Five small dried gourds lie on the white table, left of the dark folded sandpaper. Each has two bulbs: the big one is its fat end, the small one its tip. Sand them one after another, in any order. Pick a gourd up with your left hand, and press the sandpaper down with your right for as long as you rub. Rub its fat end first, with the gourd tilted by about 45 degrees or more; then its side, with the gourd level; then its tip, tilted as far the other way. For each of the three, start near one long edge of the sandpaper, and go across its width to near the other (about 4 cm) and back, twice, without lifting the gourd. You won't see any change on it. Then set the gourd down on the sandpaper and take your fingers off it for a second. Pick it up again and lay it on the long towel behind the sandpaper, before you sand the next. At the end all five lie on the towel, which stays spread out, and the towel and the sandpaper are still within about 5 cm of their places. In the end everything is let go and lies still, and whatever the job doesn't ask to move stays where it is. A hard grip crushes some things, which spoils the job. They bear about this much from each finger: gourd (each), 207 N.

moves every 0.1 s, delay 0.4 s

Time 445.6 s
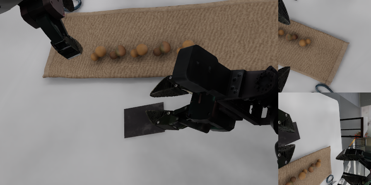C557 R437659322413541527530500595037e532614230 L405651361496599513480486597090e365545303

R499500498500500500515
R500500499500500500505
hold
hold
hold
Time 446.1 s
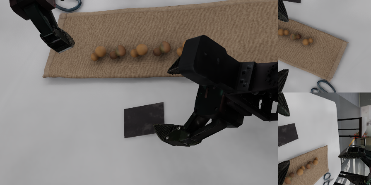C557 R440655321413541527530500595093e536612228 L405646362496599513480486597096e363541302

hold
hold
hold
hold
hold
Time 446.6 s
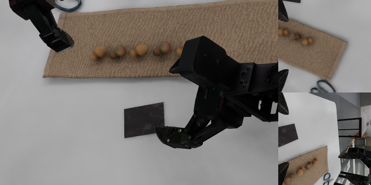C557 R440655321413541527530500595096e536612228 L404646362496599513480486597096e363541302

hold
hold
hold
hold
hold
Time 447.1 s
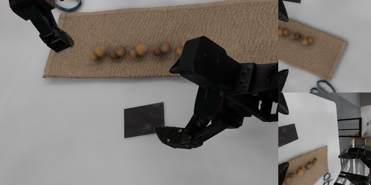C557 R440655321413541527530500595096e536612228 L404646362496599513480487597096e363541302

hold
hold
hold
hold
hold
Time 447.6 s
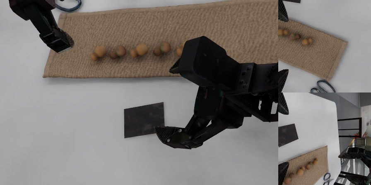C557 R440655321413541527530500595096e536612228 L404646362496599513480487597096e363541302

done
